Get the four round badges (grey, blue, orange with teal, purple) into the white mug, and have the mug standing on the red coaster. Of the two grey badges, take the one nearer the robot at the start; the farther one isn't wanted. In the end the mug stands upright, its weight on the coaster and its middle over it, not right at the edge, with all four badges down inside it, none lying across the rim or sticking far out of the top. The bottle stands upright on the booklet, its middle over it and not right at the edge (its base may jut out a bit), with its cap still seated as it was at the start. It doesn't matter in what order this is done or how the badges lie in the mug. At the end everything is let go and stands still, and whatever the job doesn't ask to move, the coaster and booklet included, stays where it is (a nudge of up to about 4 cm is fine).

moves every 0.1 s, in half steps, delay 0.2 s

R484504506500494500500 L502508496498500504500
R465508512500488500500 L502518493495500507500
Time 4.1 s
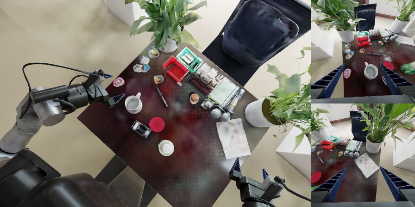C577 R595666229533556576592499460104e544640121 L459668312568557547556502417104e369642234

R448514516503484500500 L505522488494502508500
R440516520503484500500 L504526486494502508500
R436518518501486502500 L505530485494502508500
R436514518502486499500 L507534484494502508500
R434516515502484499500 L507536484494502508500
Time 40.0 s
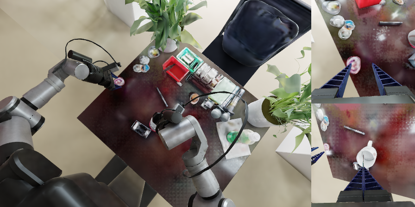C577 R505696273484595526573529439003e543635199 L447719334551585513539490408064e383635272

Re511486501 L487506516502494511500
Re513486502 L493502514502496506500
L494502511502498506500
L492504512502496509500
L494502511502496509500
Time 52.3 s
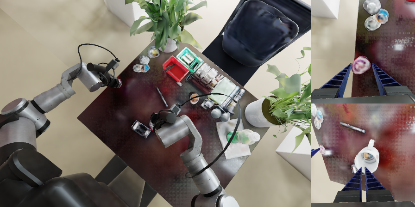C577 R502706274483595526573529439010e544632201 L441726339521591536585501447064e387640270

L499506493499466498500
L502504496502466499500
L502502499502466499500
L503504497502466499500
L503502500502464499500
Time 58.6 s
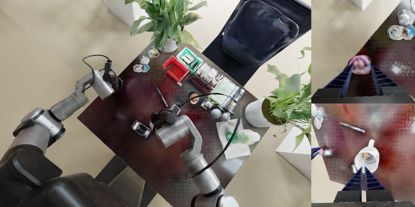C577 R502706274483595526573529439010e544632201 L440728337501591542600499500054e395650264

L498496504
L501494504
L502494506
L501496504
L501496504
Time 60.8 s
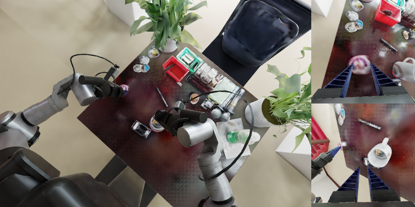C577 R499692277454583532565556449024e549632195 L457710319544584531582475449054e377640259

R497480508502498511500 L520478475501518492490
R489470509506494516500 L531468460500528487490
R497480508505498512500 L521476472499520490490
R492480507503498513500 L519478473501520492490
R488470508504496517500 L531468460500530487490
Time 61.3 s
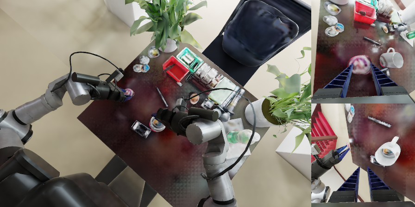C577 R498685280443575534559566453024e549632195 L465702311559579519565468432054e374636260

R494480508502498511500 L522476473499520490490
R494482508502498511500 L522476476502518490490
R485470510504494517500 L533466461501528486490
R492480509505496512500 L523476475499520490490
R488486510505498512500 L523476478499520490490
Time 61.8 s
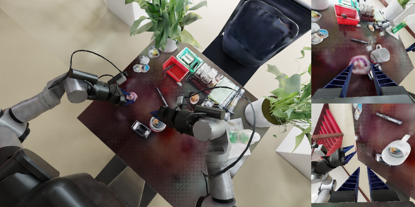C577 R495679281433566534551574457024e548633196 L472695302569572505545462419054e373634262

R479482513504496517500 L533466461500528487490
R485488507502498511500 L523476475501518492490
R488504508 L523476475501520492490
R482512510 L533466459501532486490
R484512506 L525476473499520490490
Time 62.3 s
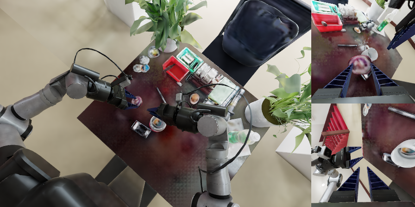C577 R492675284426557534544581461024e545633199 L479688295575565491525459412054e375634264

R488510505 L517484480498520491490
R487510506 L522480473498530486490
R485510505 L517486486499518490490
R488508505e501492507 L505498496
R491508505e502490506
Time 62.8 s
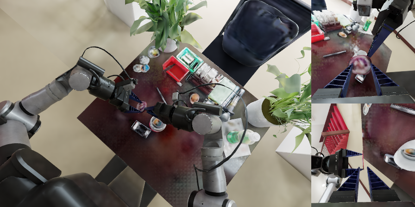C577 R488678286426557534544581461024e543634200 L485681288578557472498458409054e380636268

R497510503
R498506501500500500476
R497502500501500502476
R497500500498500501489
hold
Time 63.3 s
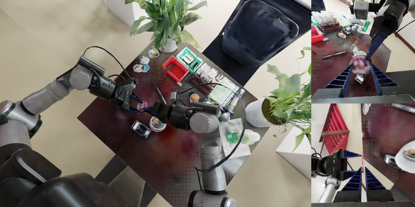C577 R487679286426557535544581461007e543633201 L485681288578557472498458409054e380636268

hold
hold
L499500498500500500514
L497500500500500500511
R507494496 L477490520501496502496
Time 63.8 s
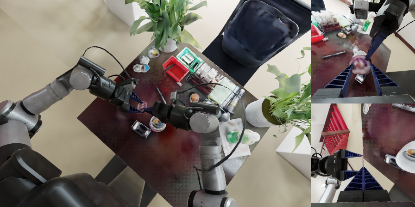C577 R487679286425557534544581461003e543633201 L485681288578557472498458409056e380636268

R515488493 L455482539503492503489
R515490495 L464488531504492505494
R513494494500500494498 L480512538505490506500
R519498489499502490498 L486526554507488505500e508508501
R524498488498502489498 L485532568508486506500e514510504
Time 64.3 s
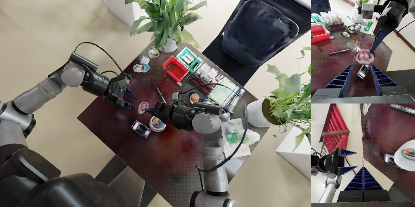C577 R489678285426558534544580460003e545632200 L479679293578559477503460409054e377633268

R521508485497502487498e525484486 L491532566505486506500
R521516485495502485498e525486486 L495534565507486505500
R520520483495502485498 L494538563508486506500
R518520484498502486498 L494538563507486508500
R518522484498502486498 L494538563507484508500
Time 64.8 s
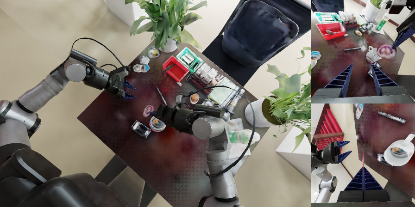C577 R495681281435568534553573456003e550630197 L476689310576565491518467407054e381635269

R517524483497504487498 L494538563505484506500
R515522487497504487498 L494538561505486506500
R512520487497502487498 L495538565508486506500
R511518488497502487498 L495536562508486506500
R511516491497502487498 L494536563507486508500
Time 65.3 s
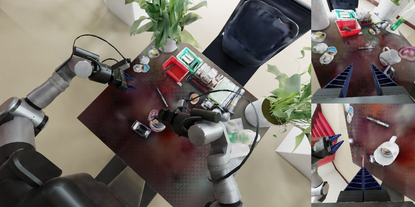C577 R499686278444576533559565452003e553629194 L474698325572569504531473409054e386637272

R509514492495502485498 L494538563505486506500
R510512494497504484498 L494538563507486505500
R508510493498502486498 L492538562507486508500
R508510493497502487498 L494536563507486508500
R506508495497502487498 L495534562505486506500
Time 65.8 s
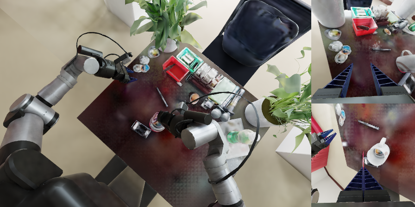C577 R502691276455583532565555447003e554627194 L472708341567573516543480412054e394639275

R502504496498500491498 L496522538504490505500
R502504496498500491498 L496518532504492505500
R505504496497502490498 L497520534505490503500
R500502497498502491498 L497518534505490503500
R500502497499500493498 L497516527504492505500
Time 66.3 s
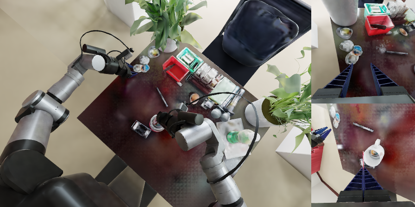C577 R504693275464588530568547444003e554626196 L471716352561575526552487416054e403640279

R499502496498500494498 L498510523503494503500
R500502497498500494498 L499508517503492503500
R502502499499500493499 L497508515504492505500
R502502499499500493499 L501506510503494503500
R499502498498500494499 L502504511504494502500
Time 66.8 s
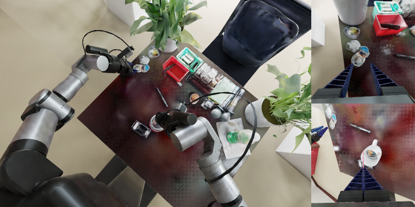C577 R504694274470591529570541442003e553624197 L470719358556576533559491420054e407640280

R499502498498500494499 L499504511504494502500
R502502499499500496499 L502504509503496503500
R503502497499502496499 L501504510503496503500
L501500507
hold
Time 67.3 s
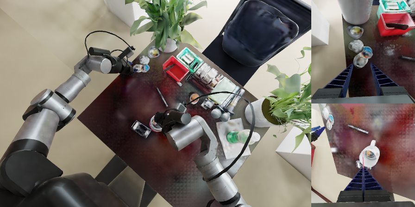C577 R505695274475593528571537441003e552624199 L470721360553576537563495423054e408641280

hold
hold
R499500498499500496499 L498504504501496502500
R500502497498500491499 L498508507503492503500
R500502497498500491499 L501510504504492505500
R503504497498502491499 L503508503504494505500
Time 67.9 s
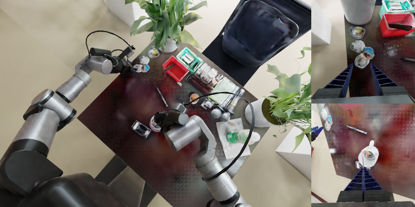C577 R505695273478594527572535440003e552623200 L469722362551577540566496425054e409641280

R502504499498502491499 L501510502503494503500
R502502499 L498508501
hold
hold
hold
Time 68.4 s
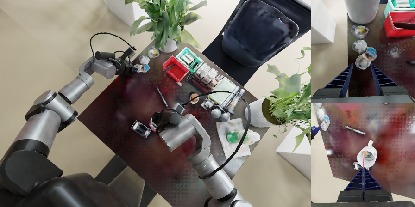C577 R505695273483595526574530439003e550623202 L470723362546577544569500428054e410642279

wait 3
R498520504500502500509 L503512500501498502500
R495538507 L507526499
R488552508 L510528499500496500500
R489556509 L505524503
R489556509 L503518503
R492548507 L501512502500496500500
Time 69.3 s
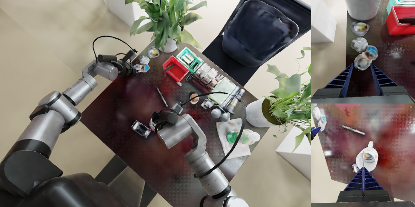C577 R504703275484595527573529439003e548625202 L470729362545577546571500429054e413643278

R494536505 L503506503
R494530505 L504504502
R493526504 L504502502
R494522502
R497518503 L504500502
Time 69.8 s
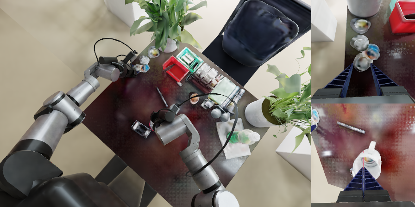C577 R502713277484595526573529438003e543630204 L470732362544577546572500431054e416644278

R497514503
R497512503 L503500503
R496512501
R497512500 L503500500
R497512500
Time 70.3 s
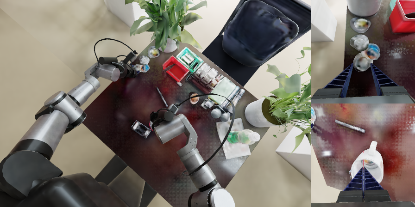C577 R501716277484595526573529438003e541631204 L470732362544577546572501431054e417644278

R497512503 L503500500
R497508503
Re501492504
Re503492503
hold
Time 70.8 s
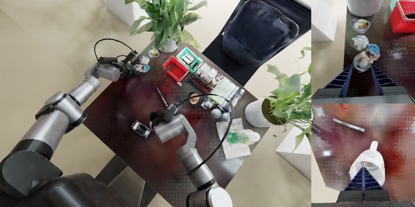C577 R501719277484595526573529438003e539632205 L471732362544577547572500431054e418644278

hold
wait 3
L500502500
hold
R500500500500500500514 L500502500499500498475
R502500499500500500507 L500502500499500498475
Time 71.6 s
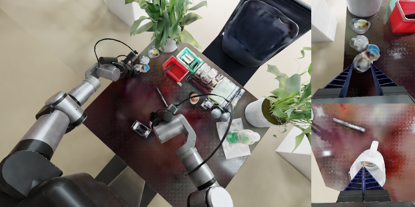C577 R501719278484595526573529438003e540631205 L471732363544577546572500431054e418644278

L496502501500498500485
L497502500500500500487
L499502498500502500487
L497502500500500500487
hold
